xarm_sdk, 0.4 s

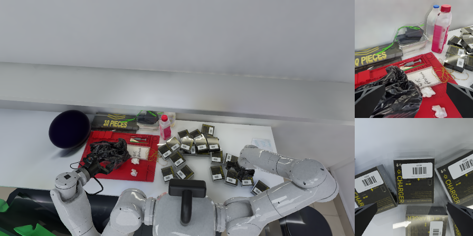R 290 -309 109, 2 -1 -100, 27 96 -1, 90. L 257 411 262, 76 -30 -58, -38 -93 -1, 90. Camera -94 30 1226, 55 3 -84, 8 -100 1
right.set_servo_cartesian([289.6, -309.3, 108.9, -179.7, 1.0, 164.6])
right.set_gripper_position(847)
left.set_servo_cartesian([257.1, 410.6, 261.7, -178.9, -54.6, -23.1])
left.set_gripper_position(850)

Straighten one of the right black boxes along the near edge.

right.set_servo_cartesian([285.7, -302.9, 102.5, -180.0, 0.1, 167.1])
right.set_gripper_position(839)
